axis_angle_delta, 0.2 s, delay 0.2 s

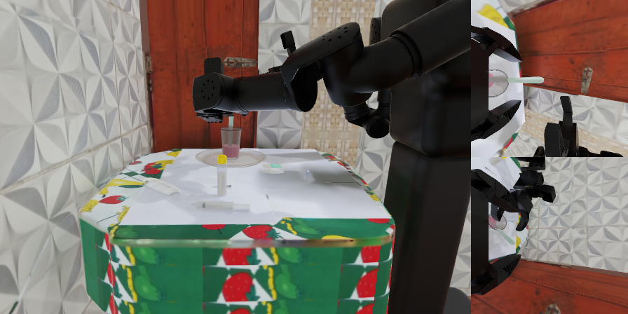R 473 -221 251, 96 15 -24, 16 -99 0, 94. L 515 -196 153, -16 -95 -26, -99 14 10, 90. Camera 425 773 259, 7 -97 -25, -100 -7 1

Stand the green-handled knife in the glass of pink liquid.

left position: 0.3 2.1 2.0; gripper: 9.0
